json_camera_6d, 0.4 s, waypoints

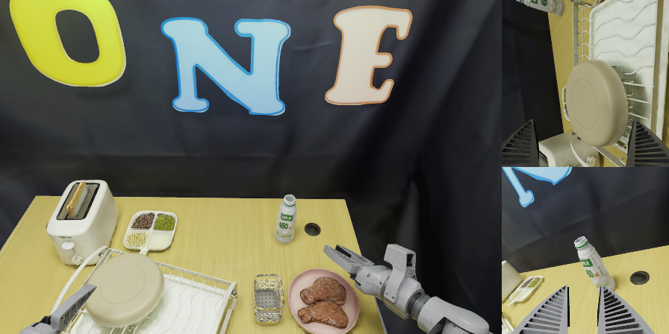R 226 225 905, -52 -27 81, 81 12 57, 39. L -371 335 761, 19 -11 98, -18 97 14, 119. Camera 963, 3 -75 -66
{"right": {"position": [0.226, 0.225, 0.905], "rotation": [0.253, -0.955, -0.156, 0.815, 0.124, 0.566], "gripper": 0.039}, "left": {"position": [-0.371, 0.335, 0.761], "rotation": [0.965, 0.200, -0.168, -0.177, 0.974, 0.142], "gripper": 0.119}}

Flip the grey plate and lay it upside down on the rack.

{"right": {"position": [0.225, 0.224, 0.905], "rotation": [0.252, -0.955, -0.155, 0.814, 0.123, 0.567], "gripper": 0.040}, "left": {"position": [-0.371, 0.338, 0.757], "rotation": [0.966, 0.194, -0.170, -0.173, 0.976, 0.132], "gripper": 0.120}}
